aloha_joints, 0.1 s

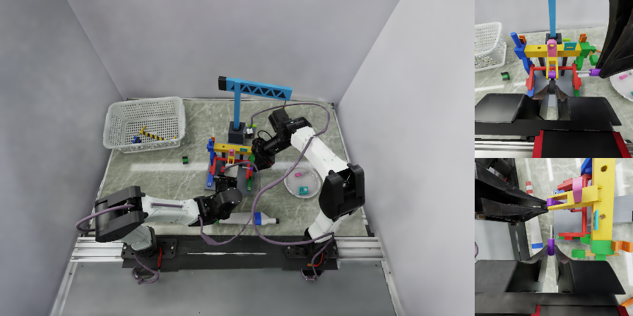R joints 21 99 84 -65 -47 -46, 267 -88 171, -15 72 -67, 92 -15 -36, 14. L joints -72 90 41 24 -63 -21, 248 10 144, 97 -13 -19, -13 -99 -2, 14. Camera -150 -2 952, 50 -2 -86, 0 -100 2
[-1.260, 1.563, 0.710, 0.425, -1.095, -0.359, 0.16, 0.367, 1.721, 1.471, -1.131, -0.818, -0.811, 0.16]

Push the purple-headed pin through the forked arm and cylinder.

[-1.254, 1.572, 0.708, 0.443, -1.086, -0.354, 0.00, 0.367, 1.721, 1.471, -1.131, -0.818, -0.811, 0.00]
